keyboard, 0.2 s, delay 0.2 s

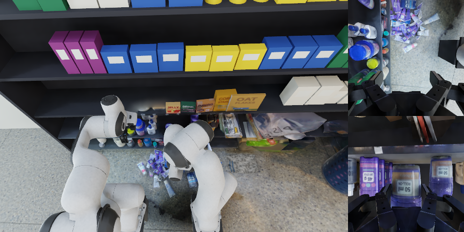R 41 1175 603, 13 22 97, -99 0 13, 52. L -275 931 497, 2 100 2, 4 2 -100, 85. Camera 1250, 0 83 56, 100 0 0

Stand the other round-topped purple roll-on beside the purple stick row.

R> f3 w8 x40
